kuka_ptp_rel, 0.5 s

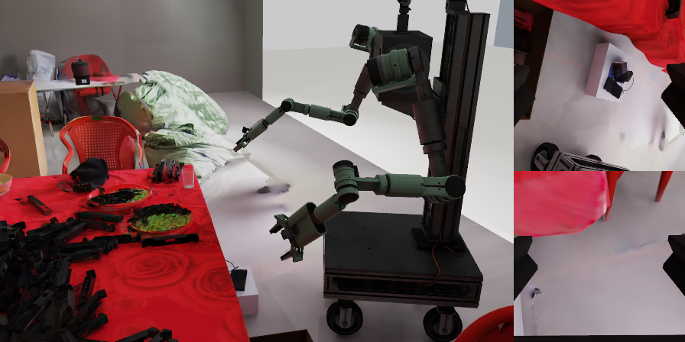R joints 108 -86 -69 -81 13 52 -8, 735 -432 97, 75 0 -66, 1 -100 1, 75. L joints 106 78 -122 -100 -65 67 -22, 445 598 119, 58 -42 -70, 43 -57 70, 75. Torso joints 459. Base. Camera 344 2007 874, 11 -93 -34, -99 -12 0

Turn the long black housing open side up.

SET_base({forward 24.8, left 8.3, turn_left -2.11})
